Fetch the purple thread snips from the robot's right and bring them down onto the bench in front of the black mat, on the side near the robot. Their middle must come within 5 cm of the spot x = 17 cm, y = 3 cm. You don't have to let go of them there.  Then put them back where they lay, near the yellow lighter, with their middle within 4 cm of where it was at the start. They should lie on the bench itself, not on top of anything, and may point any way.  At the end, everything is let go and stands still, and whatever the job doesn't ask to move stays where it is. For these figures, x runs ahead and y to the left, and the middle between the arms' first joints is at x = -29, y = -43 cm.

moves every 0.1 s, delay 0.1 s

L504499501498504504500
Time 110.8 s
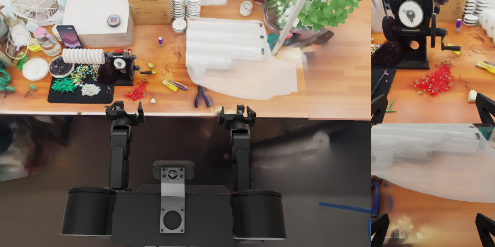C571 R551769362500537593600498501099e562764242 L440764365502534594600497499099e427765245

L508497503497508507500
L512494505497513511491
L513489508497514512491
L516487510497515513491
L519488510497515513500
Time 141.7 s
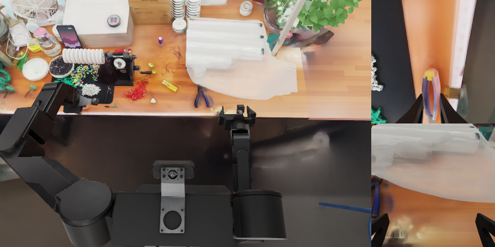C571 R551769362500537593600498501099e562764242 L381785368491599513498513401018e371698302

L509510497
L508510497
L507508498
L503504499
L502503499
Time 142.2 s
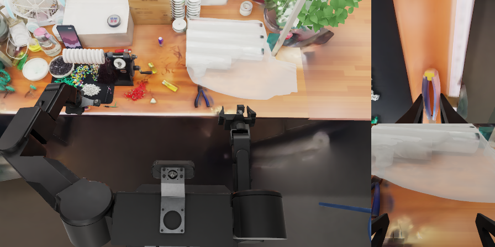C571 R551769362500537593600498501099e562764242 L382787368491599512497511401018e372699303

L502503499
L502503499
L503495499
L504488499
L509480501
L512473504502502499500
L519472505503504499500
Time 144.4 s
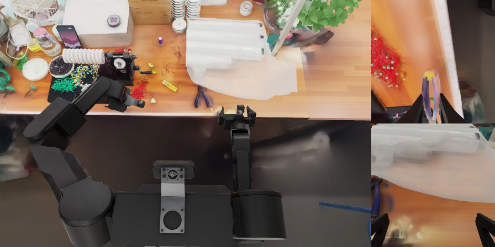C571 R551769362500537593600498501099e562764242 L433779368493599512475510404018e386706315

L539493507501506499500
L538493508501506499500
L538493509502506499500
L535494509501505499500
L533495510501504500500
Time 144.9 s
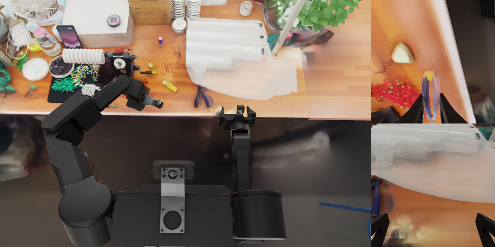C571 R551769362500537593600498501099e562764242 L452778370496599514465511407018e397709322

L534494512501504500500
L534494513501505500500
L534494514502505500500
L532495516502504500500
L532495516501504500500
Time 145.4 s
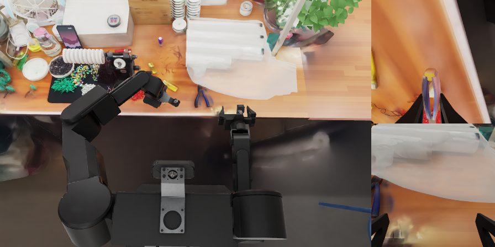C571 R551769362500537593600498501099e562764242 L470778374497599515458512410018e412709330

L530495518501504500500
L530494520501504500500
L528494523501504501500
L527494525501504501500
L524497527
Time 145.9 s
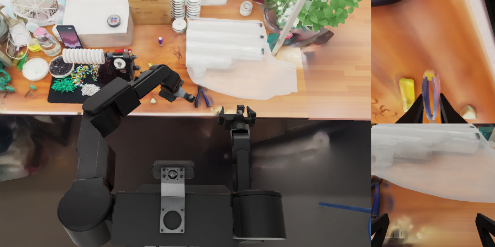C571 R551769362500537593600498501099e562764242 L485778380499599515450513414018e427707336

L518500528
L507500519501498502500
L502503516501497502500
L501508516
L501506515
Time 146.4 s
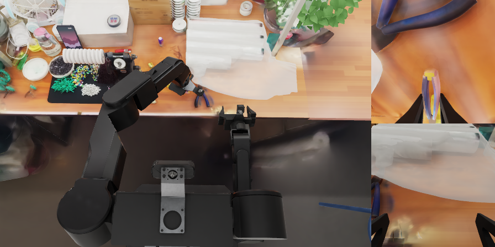C571 R551769362500537593600498501099e562764242 L495782389500599514448512415018e446700339

L502503511
L499503511
L496503510
L498501508
L499500507
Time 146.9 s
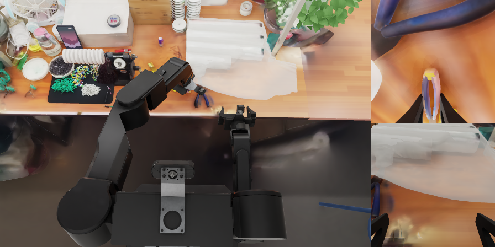C571 R551769362500537593600498501099e562764242 L496786392499599514449512415018e456699339

L499501506
L499502505
L498502504
L497501503
L497501502
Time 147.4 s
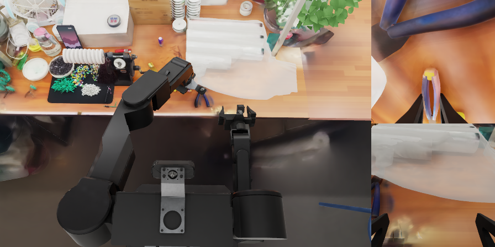C571 R551769362500537593600498501099e562764242 L497787394499599516449513415018e461698338

L497501501
L497501501
L497501501
L497501501
L497501501
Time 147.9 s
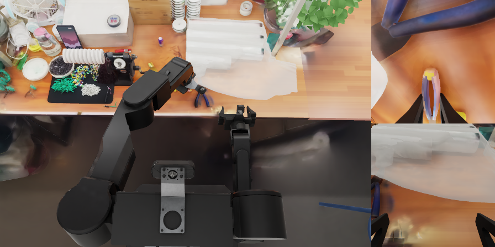C571 R551769362500537593600498501099e562764242 L497787394499599516449513415018e461698338

L497501501
L496501501
L496500501500500500517
L497498501500500500517
L497496500500500501511
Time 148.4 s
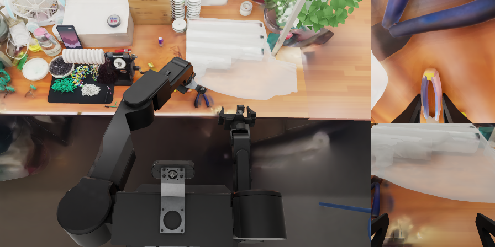C571 R551769362500537593600498501099e562764242 L497787394499599516449514415028e461698338

L497494499
L500485502
L498477505
L495466505501499498506
L494456504502499498506
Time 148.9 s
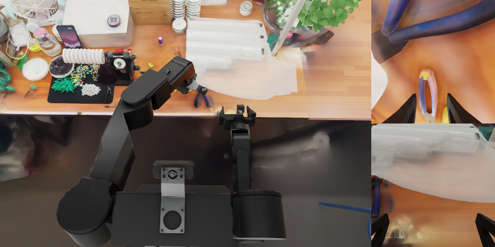C571 R551769362500537593600498501099e562764242 L497784392496599515448511415035e459697339

L497456502502501497528
L501460500501501497526
L502474501501501497514
L500485505502500497500
L494493506
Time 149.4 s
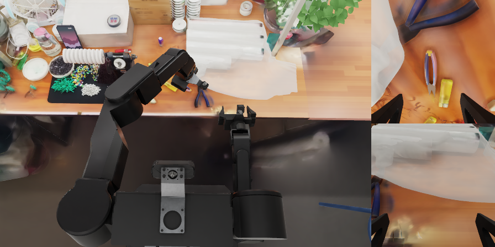C571 R551769362500537593600498501099e562764242 L498770391498599515448512415064e448695341

L493494505
L493494504
L493494504
L495496504
L499496502
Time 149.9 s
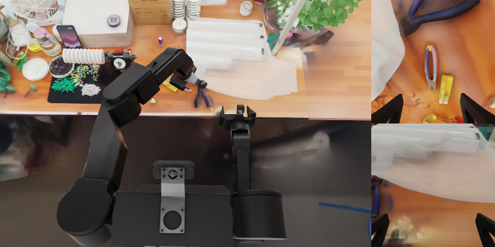C571 R551769362500537593600498501099e562764242 L496769391498599516449512415064e447695341

L501497501
L502497501
hold
hold
hold
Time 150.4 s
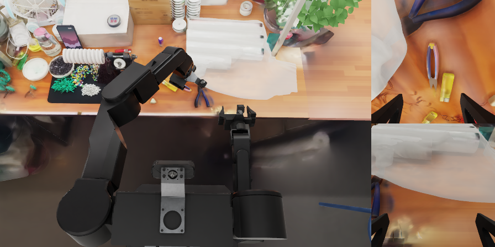C571 R551769362500537593600498501099e562764242 L496768392498599516449513415064e446694341

hold
hold
hold
hold
hold
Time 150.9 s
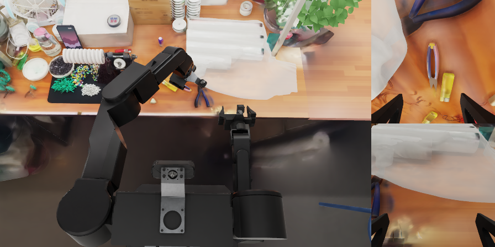C571 R551769362500537593600498501099e562764242 L496768392498599516449513415064e446694341

hold
hold
hold
hold
hold
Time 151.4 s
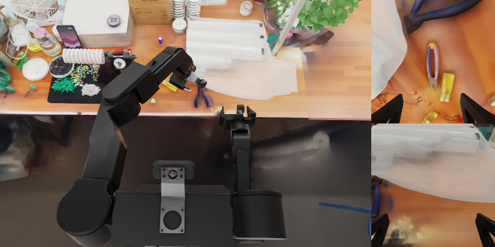C571 R551769362500537593600498501099e562764242 L496768392498599516449513415064e446694341

hold
hold
hold
hold
hold
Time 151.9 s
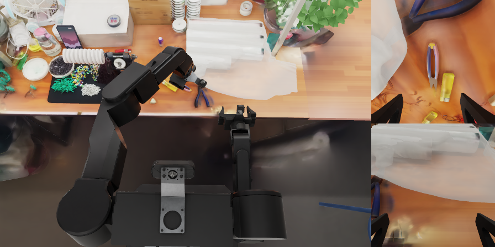C571 R551769362500537593600498501099e562764242 L496768392498599516449513415064e446694341

done
